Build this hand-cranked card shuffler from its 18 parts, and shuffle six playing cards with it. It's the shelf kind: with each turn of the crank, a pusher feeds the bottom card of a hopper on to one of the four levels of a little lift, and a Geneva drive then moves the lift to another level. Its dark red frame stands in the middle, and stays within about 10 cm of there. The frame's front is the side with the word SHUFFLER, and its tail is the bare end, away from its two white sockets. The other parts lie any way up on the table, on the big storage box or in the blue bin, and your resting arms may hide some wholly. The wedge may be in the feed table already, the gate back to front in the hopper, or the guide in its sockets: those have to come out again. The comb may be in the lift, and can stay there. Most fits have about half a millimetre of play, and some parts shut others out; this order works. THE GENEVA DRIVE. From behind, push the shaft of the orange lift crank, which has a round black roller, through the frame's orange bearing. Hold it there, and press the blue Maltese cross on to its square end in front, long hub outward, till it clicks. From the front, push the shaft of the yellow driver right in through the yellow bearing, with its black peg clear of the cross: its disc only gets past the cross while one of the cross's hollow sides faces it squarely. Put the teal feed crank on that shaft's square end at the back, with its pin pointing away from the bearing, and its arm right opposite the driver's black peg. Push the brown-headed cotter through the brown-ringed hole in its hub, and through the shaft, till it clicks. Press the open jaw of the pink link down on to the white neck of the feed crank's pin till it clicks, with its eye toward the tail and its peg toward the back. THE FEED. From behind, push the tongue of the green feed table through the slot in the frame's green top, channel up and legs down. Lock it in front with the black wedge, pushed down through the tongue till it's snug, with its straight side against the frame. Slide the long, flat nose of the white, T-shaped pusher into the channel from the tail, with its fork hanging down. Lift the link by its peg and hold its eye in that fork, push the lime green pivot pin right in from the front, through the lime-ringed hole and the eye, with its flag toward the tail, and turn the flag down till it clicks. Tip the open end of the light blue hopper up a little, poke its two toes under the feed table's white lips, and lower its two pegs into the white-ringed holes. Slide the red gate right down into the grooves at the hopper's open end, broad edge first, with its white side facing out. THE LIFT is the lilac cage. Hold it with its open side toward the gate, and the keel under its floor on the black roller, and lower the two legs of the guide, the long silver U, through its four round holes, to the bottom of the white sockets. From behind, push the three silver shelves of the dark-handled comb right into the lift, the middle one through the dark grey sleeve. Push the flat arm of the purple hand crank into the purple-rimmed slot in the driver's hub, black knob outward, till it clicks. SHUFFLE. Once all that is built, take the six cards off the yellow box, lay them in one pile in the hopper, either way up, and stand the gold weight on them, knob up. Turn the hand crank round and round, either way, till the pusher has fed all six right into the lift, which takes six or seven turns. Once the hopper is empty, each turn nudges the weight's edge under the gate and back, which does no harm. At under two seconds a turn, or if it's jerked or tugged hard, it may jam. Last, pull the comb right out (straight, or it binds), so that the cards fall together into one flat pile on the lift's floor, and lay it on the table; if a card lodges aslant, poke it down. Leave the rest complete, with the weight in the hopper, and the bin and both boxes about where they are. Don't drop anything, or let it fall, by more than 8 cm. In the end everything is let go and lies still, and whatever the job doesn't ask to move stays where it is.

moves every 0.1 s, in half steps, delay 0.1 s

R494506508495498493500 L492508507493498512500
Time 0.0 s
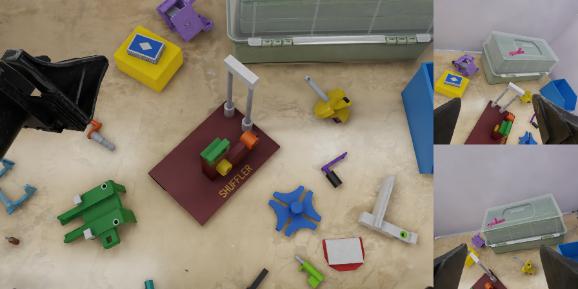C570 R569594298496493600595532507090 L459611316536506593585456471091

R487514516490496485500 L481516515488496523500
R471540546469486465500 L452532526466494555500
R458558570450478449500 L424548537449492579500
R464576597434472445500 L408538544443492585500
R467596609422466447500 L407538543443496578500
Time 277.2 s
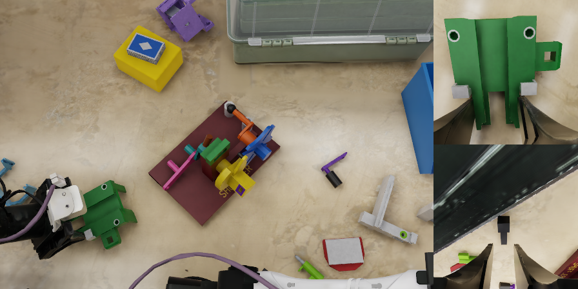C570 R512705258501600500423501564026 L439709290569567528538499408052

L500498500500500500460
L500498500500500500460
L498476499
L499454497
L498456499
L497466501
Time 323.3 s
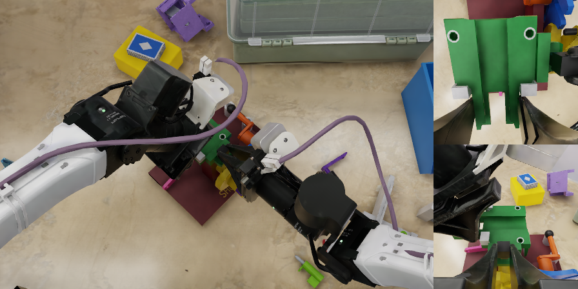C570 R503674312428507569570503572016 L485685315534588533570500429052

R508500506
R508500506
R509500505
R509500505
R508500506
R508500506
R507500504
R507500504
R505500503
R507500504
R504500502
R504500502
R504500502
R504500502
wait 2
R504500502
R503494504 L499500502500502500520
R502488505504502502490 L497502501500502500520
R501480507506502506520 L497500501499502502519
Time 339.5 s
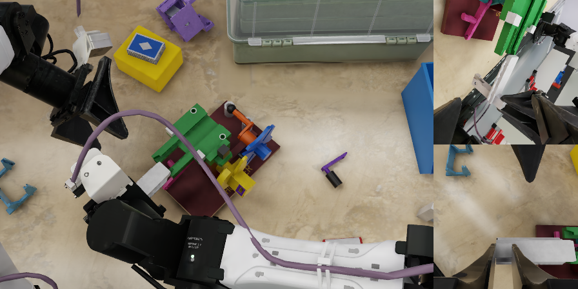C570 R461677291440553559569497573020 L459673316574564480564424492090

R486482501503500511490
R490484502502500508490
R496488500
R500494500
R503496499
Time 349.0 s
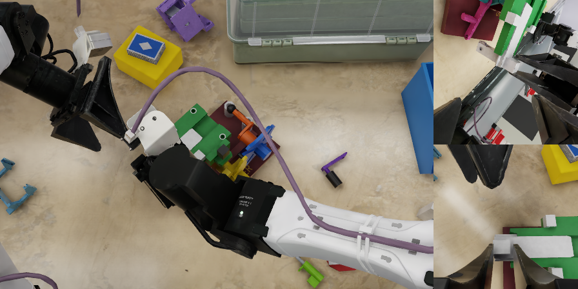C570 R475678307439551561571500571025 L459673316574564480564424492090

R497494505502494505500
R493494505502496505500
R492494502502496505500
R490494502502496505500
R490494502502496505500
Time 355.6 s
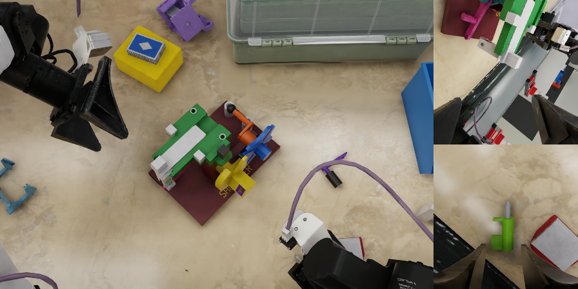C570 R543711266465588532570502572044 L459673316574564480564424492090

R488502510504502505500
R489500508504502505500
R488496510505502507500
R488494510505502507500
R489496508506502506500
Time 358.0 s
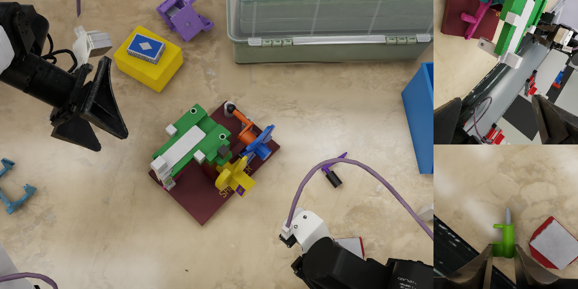C570 R543709267465588533571501571027 L459673316574564480564424492090

R494480503
R491478504
R490480506
R493486505
R496494503
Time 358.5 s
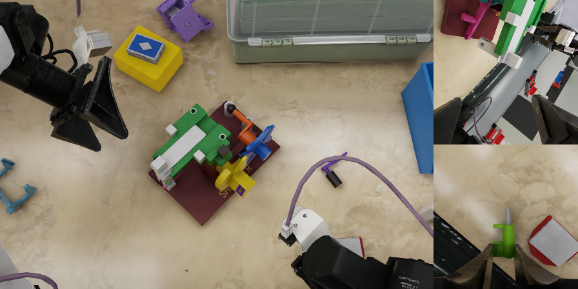C570 R542707267465588533570501571027 L459673316574564480564424492090

hold
hold
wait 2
R490490506500506500490
R483480511500512500490
R443466535498534504490
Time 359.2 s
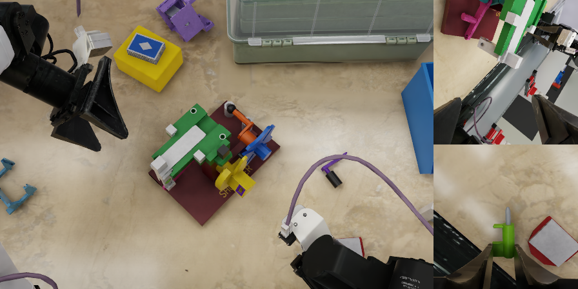C570 R541706267464587534571502571027 L459673316574564480564424492090

R408462553497554505490
R376486563498560508490
R352506569502560513490
R376532554505548512490
R400544542507538513490
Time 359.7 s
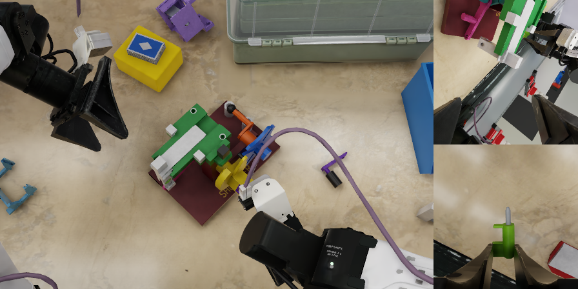C570 R523704276477589538586501550027 L459673316574564480564424492090

R443540526506524510490
R474534515505516507490
R486520509505510507490
R493516505506508506490
R501518503504506502490
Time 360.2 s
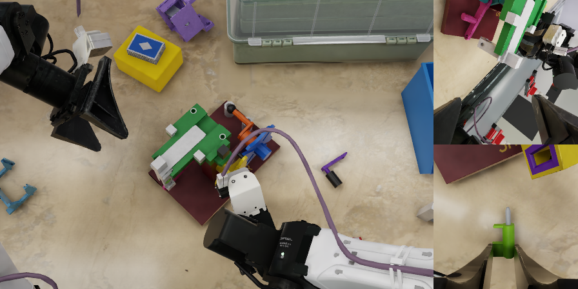C570 R514709280478588542592503540027 L459673316574564480564424492090

R507520499
R510520498
R511518497
R511518497
R513518498
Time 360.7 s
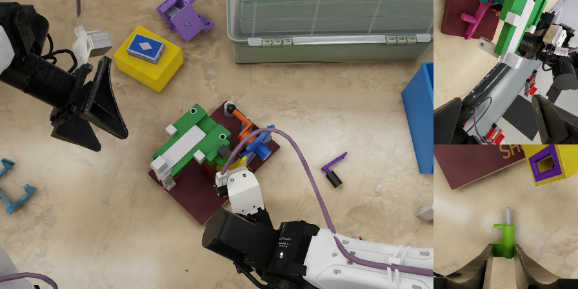C570 R513709280477587543592504539027 L459673316574564480564424492090

R514518496
R512516495
R507508495
R503502499
hold
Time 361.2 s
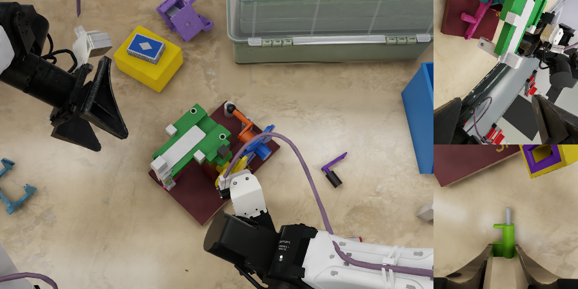C570 R514712280479587544592503538027 L459673316574564480564424492090

hold
hold
R500500500500500500520
R500500500500500500520
R500500500500500500519
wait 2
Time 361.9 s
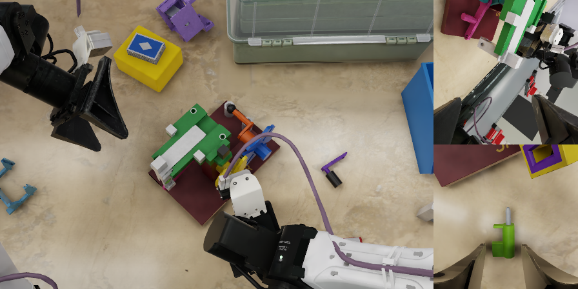C570 R514712280479587544592503538045 L459673316574564480564424492090

R500498500
R495488509520500509500
R489478517536500517500
R488472514547500523500
R485464515551502527500
R482462517552506530500
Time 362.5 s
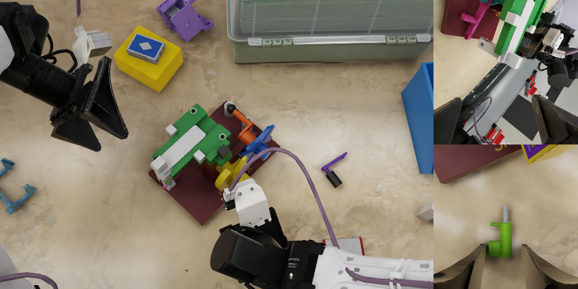C570 R515712279475580555592501540045 L459673316574564480564424492090

R479460518552508534500
R476460515551508536500
R476462512548508537500
R480470508544504532500
R487480507539504525500
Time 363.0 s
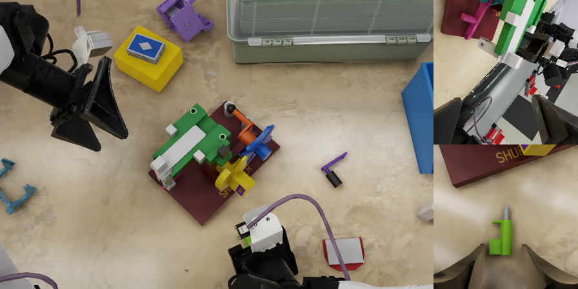C570 R515711279465558574591502541045 L459673316574564480564424492090

R494490506528502515500
R494492506522502510500
R494492506513500505500
R495492504510500503500
R495492502506498501500
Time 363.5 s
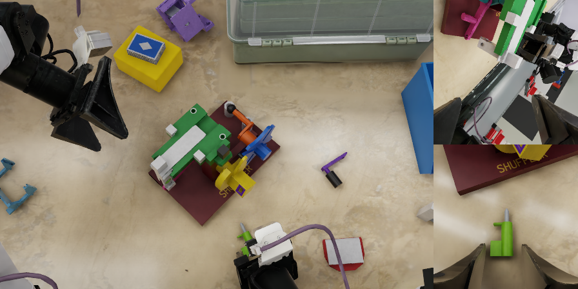C570 R515711279462544581591504540045 L459673316574564480564424492090

R497494501
R497496501
hold
hold
hold
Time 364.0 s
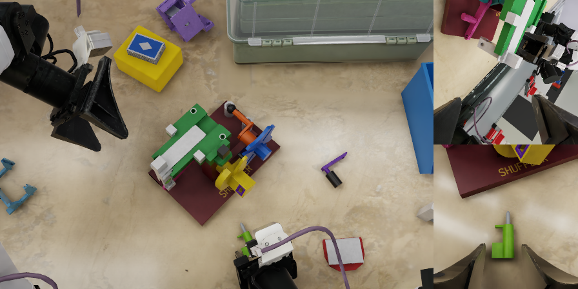C570 R515710279461542582591504541045 L459673316574564480564424492090

hold
hold
R500500500500500500460
R500500500500502500460
R500500500500502500467
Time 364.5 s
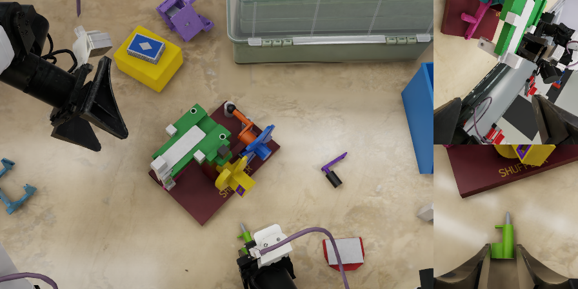C570 R515710279461542582591502541030 L459673316574564480564424492090

R498500499500500500474
R498500499499500502474
R498500499497500501474
R498478499
R500456500500500500490
R498456499
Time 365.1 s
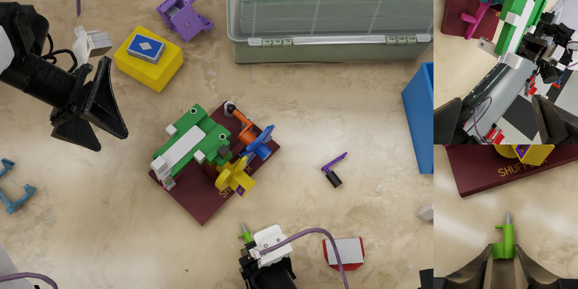C570 R515710279462542582591501541026 L459673316574564480564424492090

R491464500
R493484501
R496494500
R493490501
R491490500
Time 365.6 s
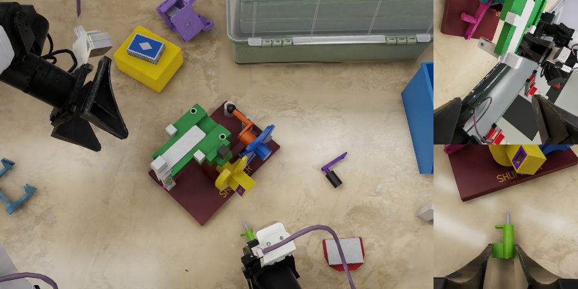C570 R516706279462542582591501541026 L459673316574564480564424492090

R491488500
R491488500
R493492501
R496494500
R497496501
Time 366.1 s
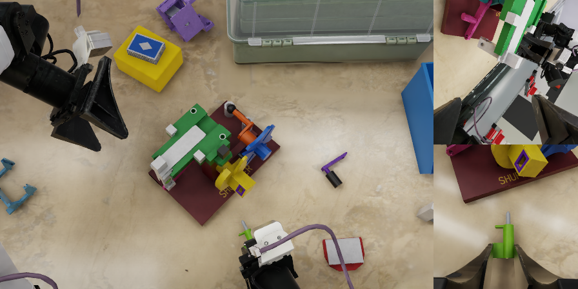C570 R515705279462542582591501541026 L459673316574564480564424492090

hold
hold
hold
hold
hold
R498492499499498497490 L499500502500500500460
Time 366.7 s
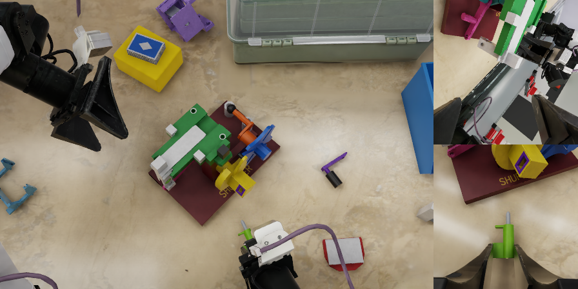C570 R515705279462542582591501541026 L459673316574564480564424492090

R496484500 L499500502500500500460
R472472501500480487490 L499500502500500500460
R452464501501462478490 L500500500500500500471
R409460522510442473490 L506528519496478507476
R377454543518430475490 L510556537492458514488
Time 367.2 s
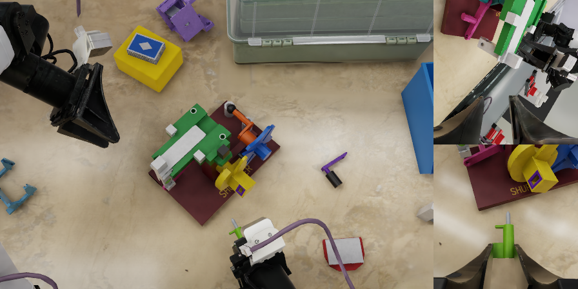C570 R509699279456542579587499549026 L459673316574564480564424493029

R378470559518440480490 L517578541488438514500
R389486563516452486490 L519582544490428515500
R416498546511466492490 L525574547494424511500
R439500533506476497490 L529566552498422508500
R455498521504482500490 L535566546499428502500
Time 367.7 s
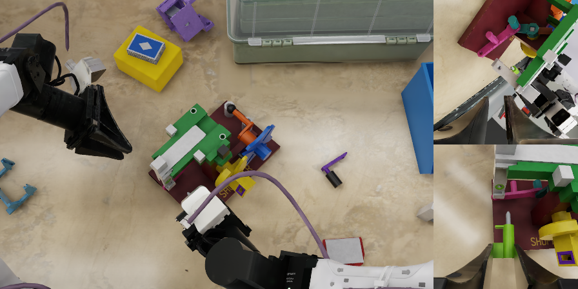C570 R493695291444542571573486567026 L461689316573568495566430527023

R460496520503488504490 L543564534498436499500
R468498517501490503490 L549558526500452496500
R476502515501492503490 L551550523502464496500
R483502511501494503490 L542530527508478498500
R486504506501494503490 L533520527512486499500
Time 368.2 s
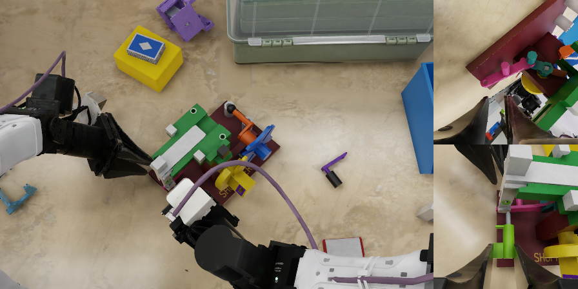C570 R488694294441542569571485569026 L469702314572569509555435553023

R486504506499494502490 L518510526511490501500
R486502506500494504490 L508510518508492502500
R486502506500494504490 L503510511505494503500
R491504504 L502512508505496503500
R494502503 L502512505505498503500
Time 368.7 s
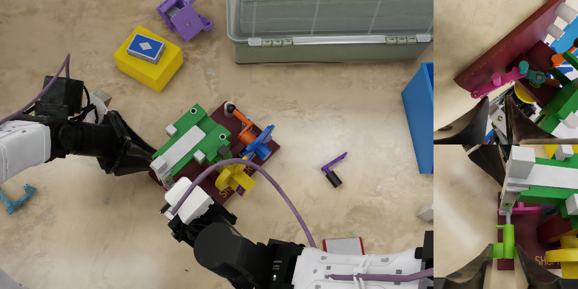C570 R487694294440542568570485570026 L472703317572567514552433553023

R496498500 L502512505505498503500
L501510503
L501506503
L501504503
R503502499
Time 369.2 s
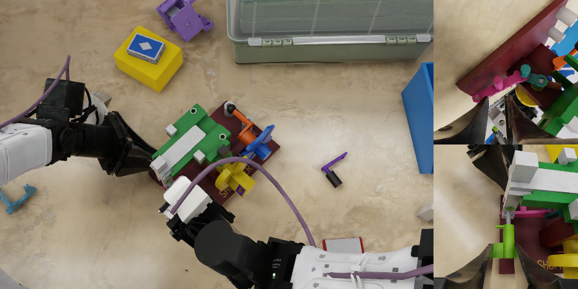C570 R486694295438540567569486571026 L472704317571568517552433552022

R503504499
R503502499
R503502499
hold
hold
R503502499
hold
hold
hold
R504502502
R504502502
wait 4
L504502502
R502502501 L507504504
R501502503 L512510507500498500500
L518510509
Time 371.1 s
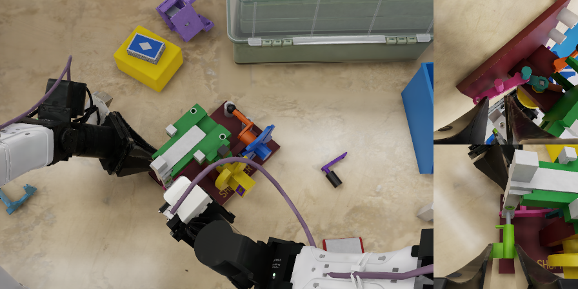C570 R486694295438541567569486571026 L473705317571568516552433553022

L515506515505498498500
R500502504499500497490 L514508516507498499500
R497502505 L511508517507498499500
R497502505 L510508515506498501500
R494498503 L511508513506498501500
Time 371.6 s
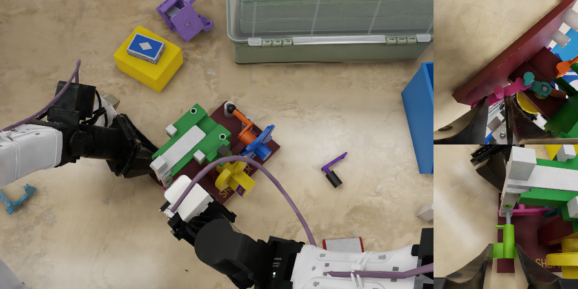C570 R487695295439542568569486571026 L475707317572568515552433554022

R492496502 L511510513506498501500
R490494502 L509506514506498501500
R490494502 L507506513506498501500
R490494502 L504502514506498501500
R493496501 L504500514506498501500
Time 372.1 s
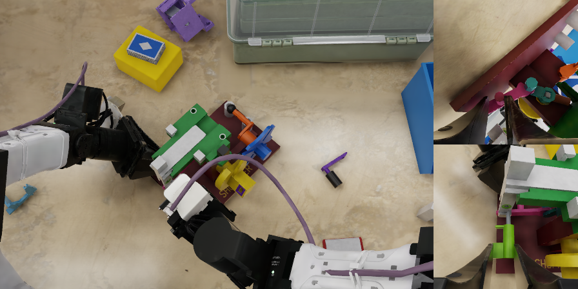C570 R487695296440542568569485571026 L477709317572568514552434554022

R496498498 L502500513506498501500
L501500512506498501500
L500498513507500499500
L501498512507500499500
L499498511
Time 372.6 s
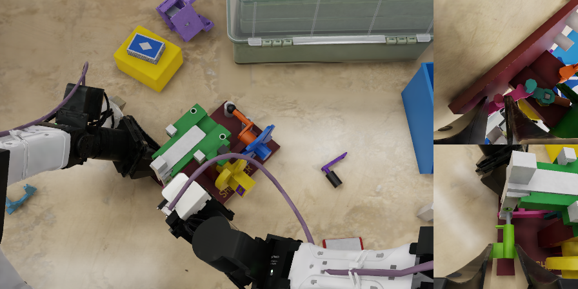C570 R486694296439542567569486571026 L478709318572568515552434554022

L500498509
L499498506
L498500504
hold
hold
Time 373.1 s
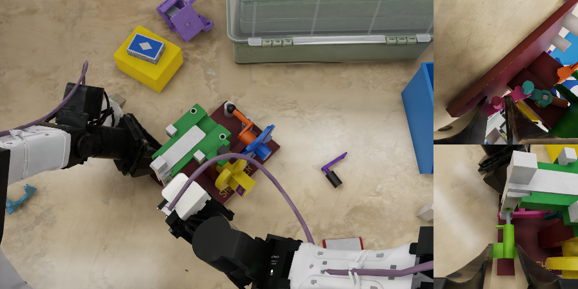C570 R486694296439542567569486571026 L478709319572568517552432552022

hold
L497500501499500502495
L500500500499500502495
L500500500499500502495
L500500500500500500495
L500498500500500500495
